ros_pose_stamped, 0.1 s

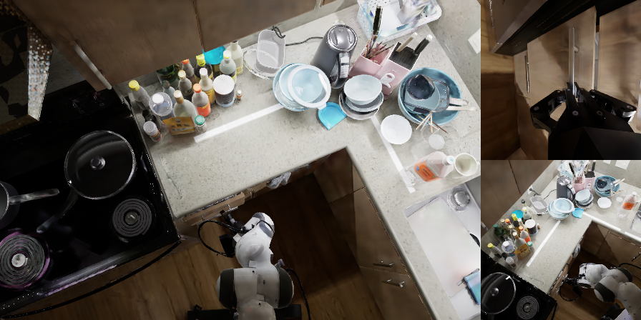R 591 65 -207, 63 50 -60, 59 20 78, 13. Camera 444 6 1464, 23 -2 -97, -7 -100 1
pose: {position: {x: 0.5908, y: 0.0648, z: -0.2068}, orientation: {x: 0.473, y: 0.759, z: 0.423, w: 0.150}}
gripper: {position: 0.0127}

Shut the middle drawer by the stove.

pose: {position: {x: 0.6196, y: 0.0732, z: -0.2066}, orientation: {x: 0.460, y: 0.746, z: 0.447, w: 0.178}}
gripper: {position: 0.0002}
